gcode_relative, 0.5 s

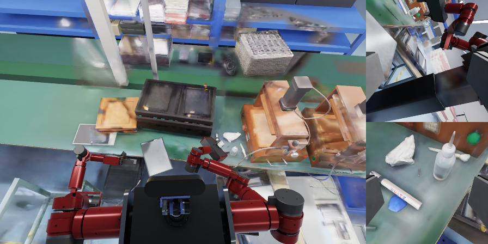R 425 -279 123, 37 -63 -68, -86 -51 0, 78. L 354 256 129, -13 -99 -8, -42 -2 91, 78. Camera -104 -15 1253, 54 -3 -84, -4 -100 0

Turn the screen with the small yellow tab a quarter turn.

T1 G91 G1 X0.3 Y0.8 Z0.6 A0.1 B0.0 C0.1 S77.7
T2 G91 G1 X-0.8 Y-8.8 Z-12.5 A-2.9 B4.4 C0.9 S77.6
